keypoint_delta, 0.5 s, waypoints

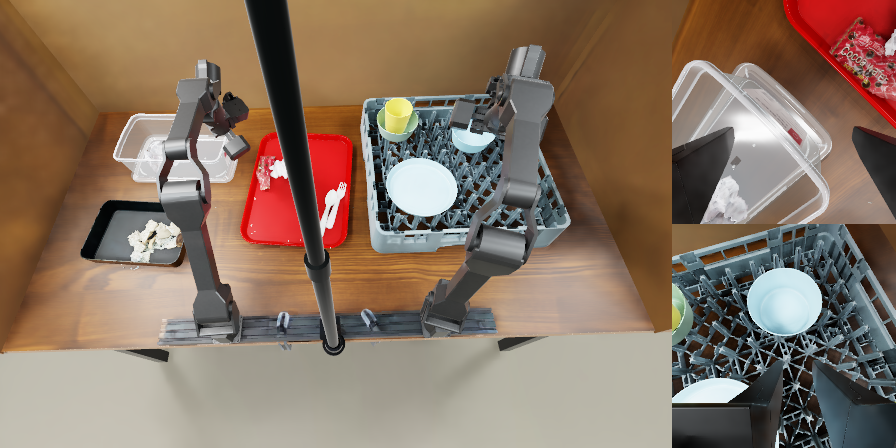R 344 592 578, 18 82 54, 95 0 -31, 20. L -322 723 682, -8 94 34, 61 31 -73, 81. Camera 859, -2 87 48, 100 2 0

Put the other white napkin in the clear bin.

R500500500504500499496500502 L599546507493493424600532477
